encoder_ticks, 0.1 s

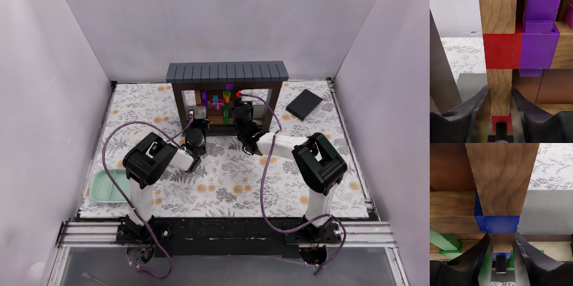R joints 38 107 63 26 36 12, 460 -65 139, 97 1 -26, 1 -100 -1, 20. L joints -36 115 46 76 -36 4, 455 106 135, 100 2 9, 2 -100 0, 20. Camera -179 23 949, 51 2 -86, 0 -100 -2
2483,3271,2764,2345,2460,2181,20,1636,3359,2568,2915,1634,2099,20

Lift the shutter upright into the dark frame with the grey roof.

2480,3270,2737,2378,2448,2168,0,1636,3370,2564,2927,1643,2091,0
